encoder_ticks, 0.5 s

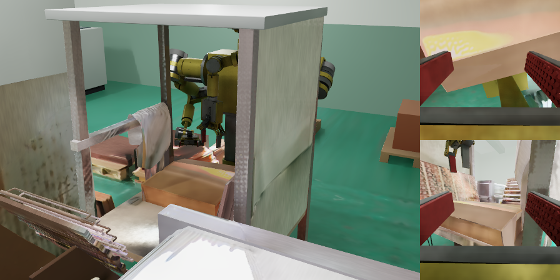R joints -151 93 -110 114 147 -46 9, 262 -159 137, 86 46 20, 47 -88 1, 82. L joints -52 108 -159 77 32 73 -61, 408 42 221, 3 -2 -100, -27 -96 1, 81. Camera 1910 835 863, -83 -44 -34, -47 88 0
330,3101,800,3349,3718,1529,2152,82,1456,3280,238,2919,2410,2882,1357,81

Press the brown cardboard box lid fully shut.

done
